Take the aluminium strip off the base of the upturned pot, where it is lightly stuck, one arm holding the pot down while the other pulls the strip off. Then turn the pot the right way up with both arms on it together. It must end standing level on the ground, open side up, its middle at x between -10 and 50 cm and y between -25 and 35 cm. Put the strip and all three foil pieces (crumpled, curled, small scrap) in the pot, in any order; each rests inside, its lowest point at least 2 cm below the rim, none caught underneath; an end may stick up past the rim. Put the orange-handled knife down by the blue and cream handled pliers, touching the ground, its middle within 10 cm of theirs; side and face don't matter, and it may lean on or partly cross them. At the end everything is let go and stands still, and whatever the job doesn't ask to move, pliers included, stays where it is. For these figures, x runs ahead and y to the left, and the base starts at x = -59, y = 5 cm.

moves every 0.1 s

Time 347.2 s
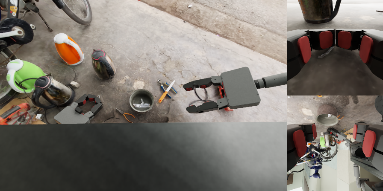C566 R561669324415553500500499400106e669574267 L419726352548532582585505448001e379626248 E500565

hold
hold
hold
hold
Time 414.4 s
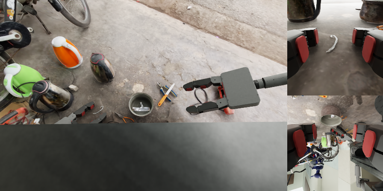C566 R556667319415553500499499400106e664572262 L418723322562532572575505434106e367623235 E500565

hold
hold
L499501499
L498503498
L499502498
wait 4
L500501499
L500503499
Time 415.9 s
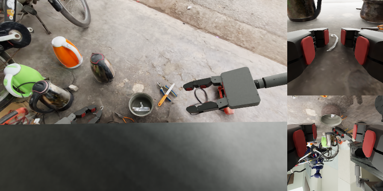C566 R556666319415553500500499400106e664571262 L417724322561532572575505434054e367622235 E500565

L499504498
L500504498500500499484
L499504498501500499471
L500500500500500500505 B500500500
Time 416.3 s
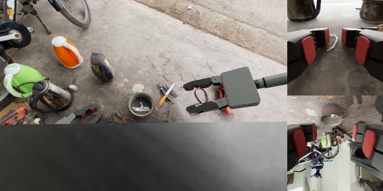C566 R556666319415553500500499400106e664571262 L417724321562532572575505434043e366622235 E500565

L500500500500500500505
L499502498
L500499501499500500519
hold
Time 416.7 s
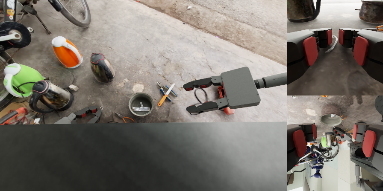C566 R556666319415553500500499400106e664571262 L417723322562532571574504433032e367622235 E500565

L500500500500500501508
L500500500500500501508
hold
L501500499499500501514e499499506
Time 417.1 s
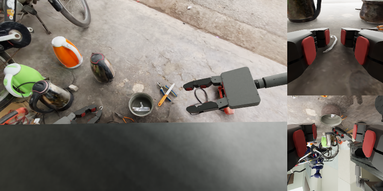C566 R556666319415553500499499400106e664571262 L417723322562533571574505433042e367623232 E500565

Le498499511
L501500498e501500525
L502501498499499499518e508502529
L503501498e510502524
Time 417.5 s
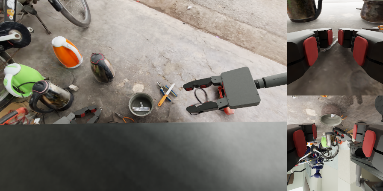C566 R556666319415553500500499400106e664571262 L416723322561533572575505434031e364622229 E500565

L504501497499500499510e511503523
L504497500501500499510e512503526
L502498501e512503526
L501498502500500500517e511502524
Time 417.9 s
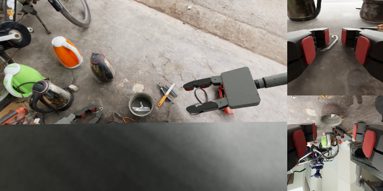C566 R556666319415553500500499400106e664571262 L417723322561533572575505434042e364622230 E500565

Le512503524
Le514504530
L511496498500501498513e506503515
L511500499e504506510
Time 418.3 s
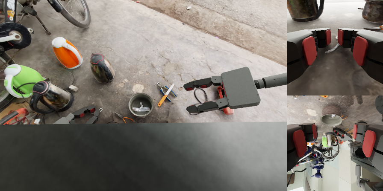C566 R556667320415553501499499400106e664571262 L415724322561533573576504435036e366622234 E500565

L506500500500501500511
R500502500
hold
L501500500500500500513
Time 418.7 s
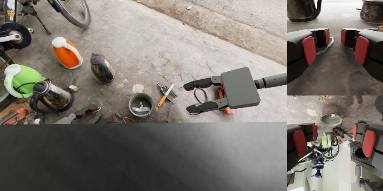C566 R556667320415553501499499400106e664571262 L417724322561533572575504434031e367622235 E500565

hold
L500500501500500500517
hold
hold
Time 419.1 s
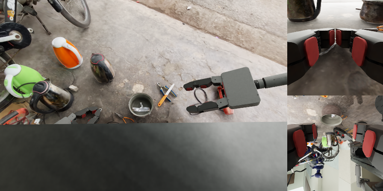C566 R556667320415553501499499400106e664571262 L417724322561533572575504434029e367622235 E500565

L500500500500500500519
hold
L500500500500500500506
L500501500500500500516
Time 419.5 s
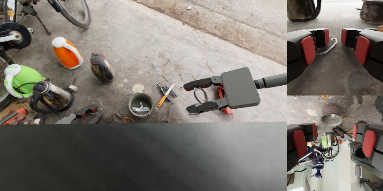C566 R556667320415553501499499400106e664571262 L417724322561533572575504434034e367622235 E500565

hold
L500500500500500500513
hold
hold
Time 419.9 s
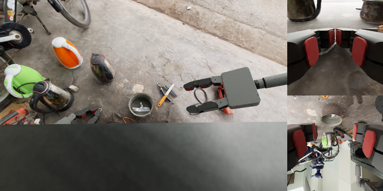C566 R556667320415553501499499400106e664571262 L417724322561533572575504434029e367622235 E500565

L500501500500500500519
hold
hold
L500500500500500500519
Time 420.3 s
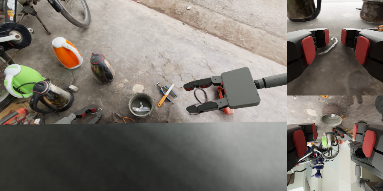C566 R556667320415553501499499400106e664571262 L417724322561533572575504434041e367622235 E500565

hold
hold
L500500500500500500518
hold
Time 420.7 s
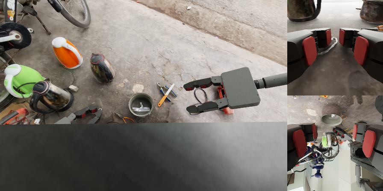C566 R556667320415553501499499400106e664571262 L417724322561533572575504434032e367622235 E500565

L501500500500500500540
L500499500500500500540
L500498500500500500540
L500499500500500500538
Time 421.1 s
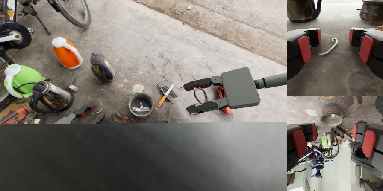C566 R556667320415553501499499400106e664571262 L417724322562533572575505434098e367623234 E500565

L500499500499500500519e506502477
Le506502480
L501501498e503501485
L500502497
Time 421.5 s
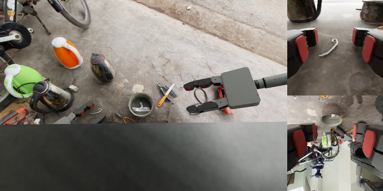C566 R556667320415553501499499400106e664571262 L417724322561533572575504434106e368623228 E500565

L500501498
hold
hold
hold
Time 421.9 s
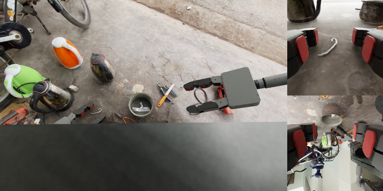C566 R556667320415553501499499400106e664571262 L417724322562533571574504433106e368623228 E500565

hold
hold
hold
hold
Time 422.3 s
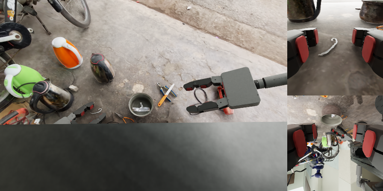C566 R556667320415553501499499400106e664571262 L417724322562533571575504433106e369623226 E500565

hold
L495493504501497502500
L491486507501493503500
L491492502500493502500
L493500500500494501500
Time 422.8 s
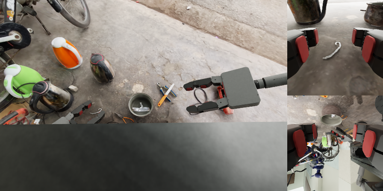C566 R556667320415553500499499400106e664571262 L414720323555534576579507440106e373622213 E500565

L494501503500495501500
L495500504500496501500
L495500504500496501500
L495501502500496501500
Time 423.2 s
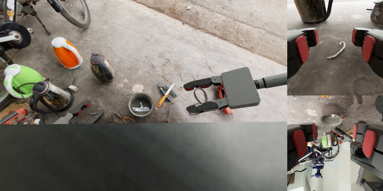C566 R556667320415553501499499400106e664571262 L412720325550535580583508445106e376622209 E500565

L496501502500497501500
L497502502
L498503501501499501500
L498503501501498501500e509503502
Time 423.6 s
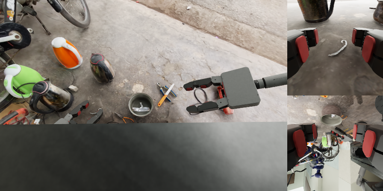C566 R556667320415553501499499400106e664571262 L410721325547536581585509447106e378622208 E500565

L498503502e509502501
L499503502
L498502502500499500500
L498503501500498501500
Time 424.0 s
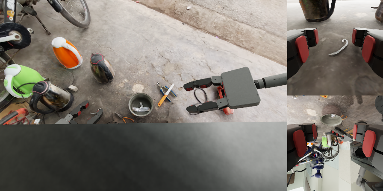C566 R556667320415553501499499400106e664571262 L410722326546535582585509448106e380623209 E500565

L498503501
L498503501500498500500
L498503502
L498503502500498501500
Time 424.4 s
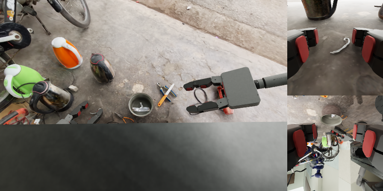C566 R556667320415553501499499400106e664571262 L409723326543536583587510451106e381623210 E500565

L499502502e507502502
hold
hold
hold
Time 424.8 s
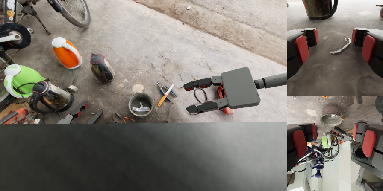C566 R556667320415553501499499400106e664571262 L409724327542536583587510452106e383623210 E500565

hold
L497500502
L494499505
L493500507
L493500506
L495500504
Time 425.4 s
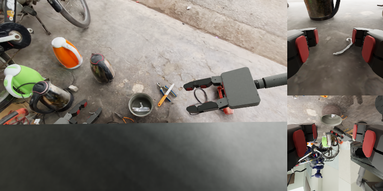C566 R556667320415553501499499400106e664571262 L406723329542536583587511452106e381624211 E500565

L496500504
L495500504
L495500504
L496500504e500502509
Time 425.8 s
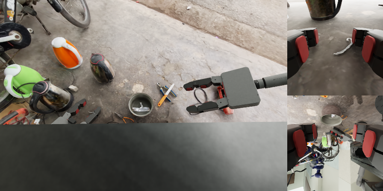C566 R556667320415553501499499400106e664571262 L404723330542536583587511452106e380624213 E500565

L496500504e501502509
L496501504
L497501503
L497500503
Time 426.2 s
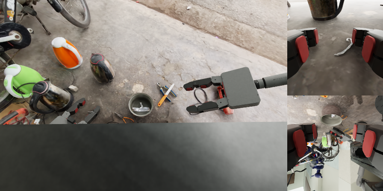C566 R556667320415553501499499400106e664571262 L403723332542536583587511452106e380624215 E500565

L497500503
L497500502
L498500502
L497500503
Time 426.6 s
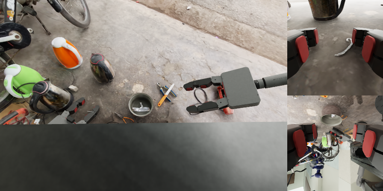C566 R556667320415553501499499400106e664571262 L402723332542536583587511452106e379624216 E500565

L498501502
L498501502
L498500502
L497500503
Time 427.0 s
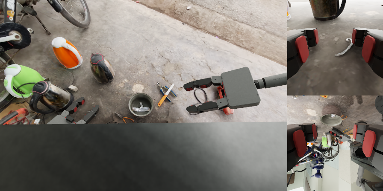C566 R556667320415553501499499400106e664571262 L401723333542536583587511452106e379624217 E500565

L497501502e500501508
L497500503
L498500502
hold
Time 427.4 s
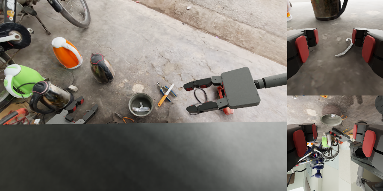C566 R556667320415553501499499400106e664571262 L400723334542536583587511452106e379624218 E500565

hold
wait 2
L498500501500497500500
L495500501500494500500
L497501500500496499500
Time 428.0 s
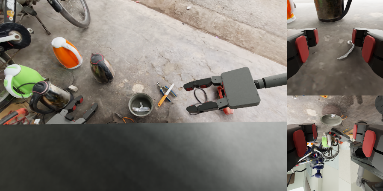C566 R556667320415553501499499400106e664571262 L399722336538535586589511456106e382625216 E500565

L497502500500496500500
L496501501500495500500
L496501501500495500500
L496501500500495500500
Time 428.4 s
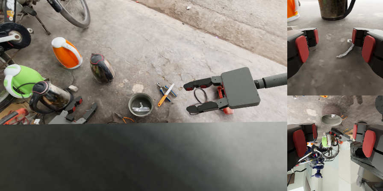C566 R556667320415553501499499400106e664571262 L397723336533535588592510462106e385625215 E500565

L496500500500495500500
L496500500500496500500
L498501500500497500500
L498501500500497500500
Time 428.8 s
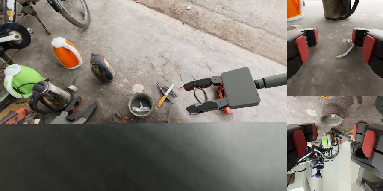C566 R556667320415553501499499400106e664571262 L396723336528535589594510467106e389625213 E500565

L497501500500496500500
L496501500500495500500
L497500500500496500500
L497500499500497500500
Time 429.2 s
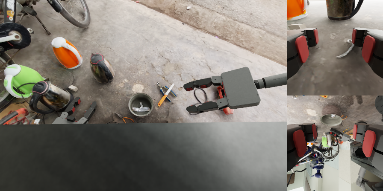C566 R556667320415553501499499400106e664571262 L395723336523535591596510472106e394625211 E500565

L496501499500496500500
L496501500500495500500e516500500
L497500500500496500500
hold
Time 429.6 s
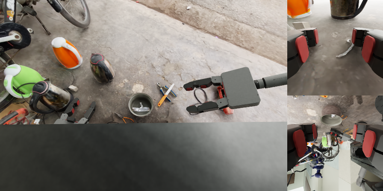C566 R556667320415553501499499400106e664571262 L393723335518535592597510478106e398624211 E500565

hold
hold
hold
L504499499
L507498499
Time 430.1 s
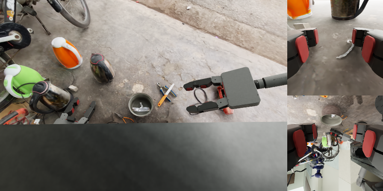C566 R556667320415553501499499400106e664571262 L394722336517535592597511478106e398624210 E500565

L508492490499507498500
L509487479497514496500
L506492479497514497500
L504500483498510498500
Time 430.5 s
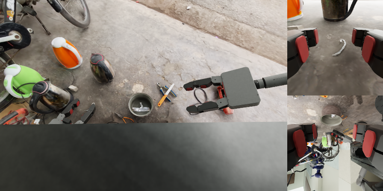C566 R556667320415553501499499400106e664571262 L396719330531537588593507464106e390622205 E500565

L503502487499508498500
L503500489499507498500
L502500491499507499500
L502500492499507499500
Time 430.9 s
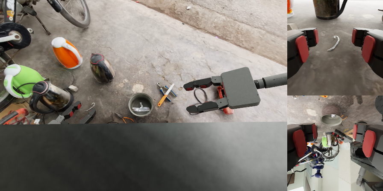C566 R556667320415553501499499400106e664571262 L398719324541537583589504454106e382622206 E500565

L501500492499506498500
L502500493499505498500
L502500494500504499500
L502500494500504499500
